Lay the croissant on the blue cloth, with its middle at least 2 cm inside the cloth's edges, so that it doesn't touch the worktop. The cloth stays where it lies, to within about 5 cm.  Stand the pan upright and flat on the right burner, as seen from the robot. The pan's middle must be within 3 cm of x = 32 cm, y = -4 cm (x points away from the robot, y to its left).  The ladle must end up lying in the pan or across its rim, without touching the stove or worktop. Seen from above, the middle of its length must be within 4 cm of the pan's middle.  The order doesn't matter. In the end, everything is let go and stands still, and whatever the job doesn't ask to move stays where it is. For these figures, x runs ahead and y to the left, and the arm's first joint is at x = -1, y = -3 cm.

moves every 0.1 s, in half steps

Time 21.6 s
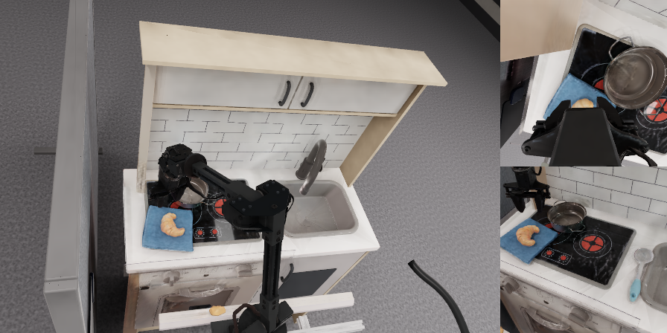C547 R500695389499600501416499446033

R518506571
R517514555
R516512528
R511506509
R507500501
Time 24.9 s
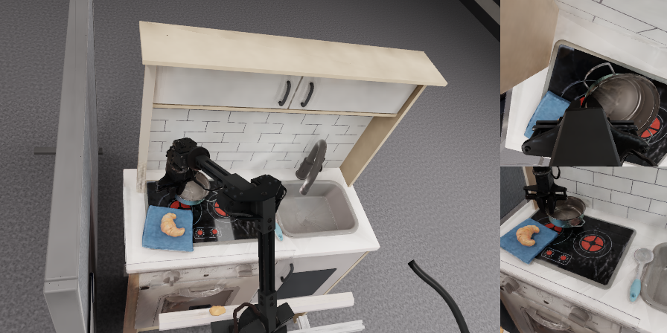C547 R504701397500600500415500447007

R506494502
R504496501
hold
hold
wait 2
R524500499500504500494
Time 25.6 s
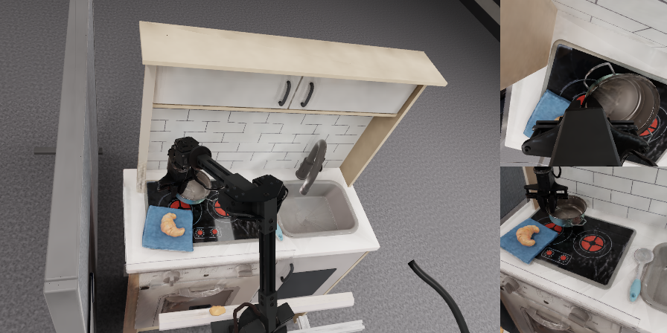C547 R505700396500600500415500447007

R544500497500510500494
R567498497503522500494
R582496497503530500494
R575500499503528503494
R566504501503526503494
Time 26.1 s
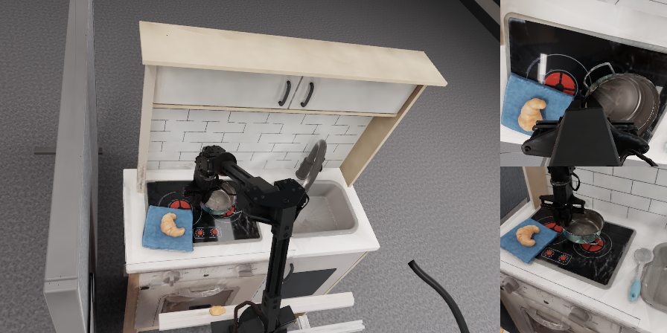C547 R521701394501600497408500461007

R552516503503522503494
R540528501502518501494
R523532503503510500494
R509532502
R500520503500504500518
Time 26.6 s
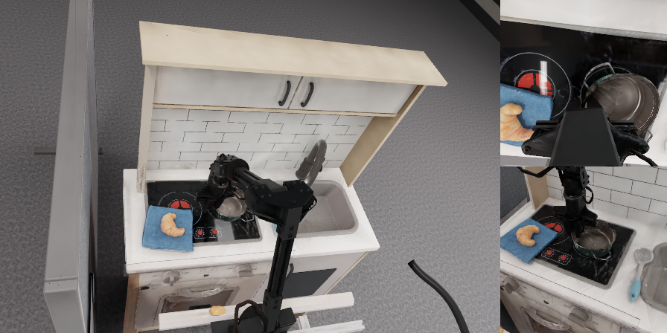C547 R528705394500600500405500469009

R498512499498502499518
R497506503502502501513
R499506502
R497504503
R499506502
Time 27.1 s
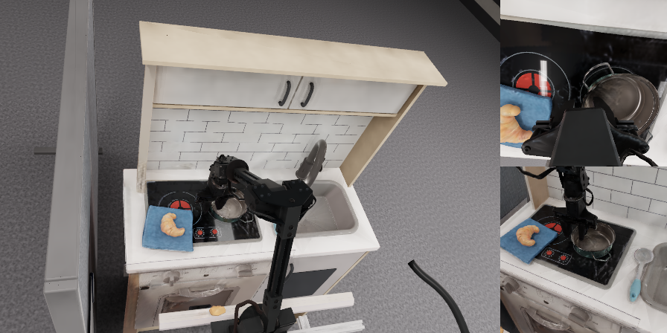C547 R528706394500600500405500469023

R499506502
hold
hold
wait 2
R502478501
R502456501
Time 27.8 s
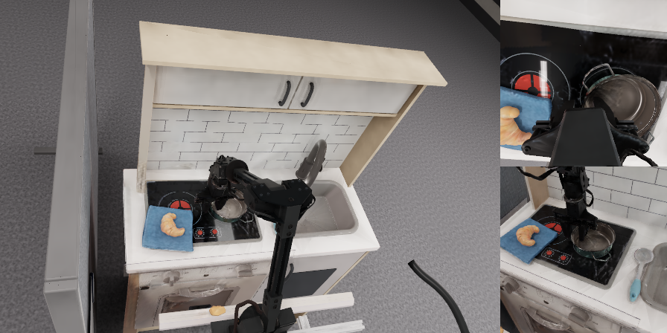C547 R528706394500600499405500469023

R519456505503500500527
R534456512507500501527
R566468523513502506515
R590478529518502507500
R620482535522506508500
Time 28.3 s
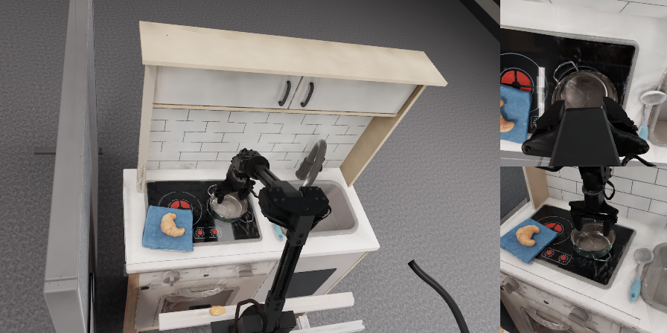C547 R541698399497600509406500467049

R637484541528506510500
R629486535525510507500
R615490526518512507500
R579506517512506504500
R554524510506506502500
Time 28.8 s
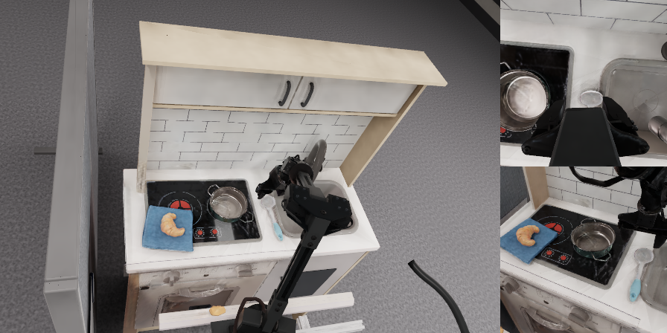C547 R564698405491597525405499470049

R526518506
R509506502
R503498503
R500498503
R500498503
R500498503
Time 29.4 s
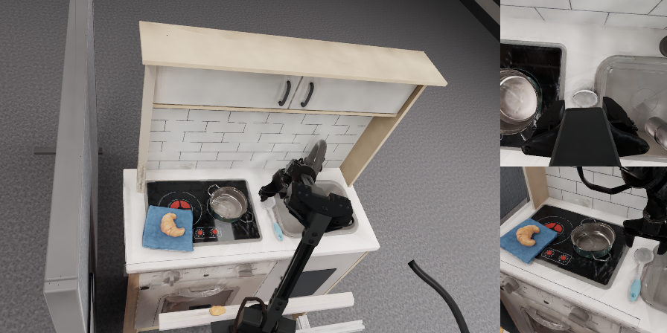C547 R566700405491597524404499470049

hold
hold
hold
hold
R501524496
R500550490500498500500
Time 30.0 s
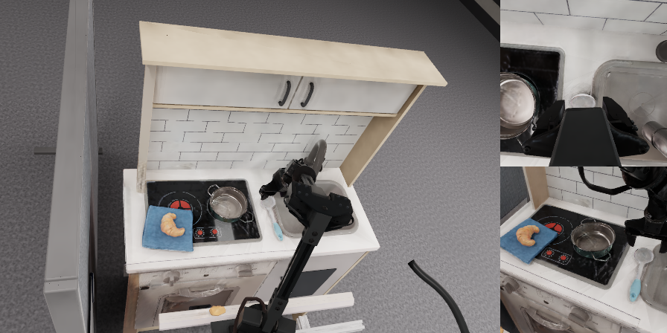C547 R567701407491596528405500470049

R500556487
R499554489494500501500
R499530494497500500460
R499512494497500500460
R499504494497500500463
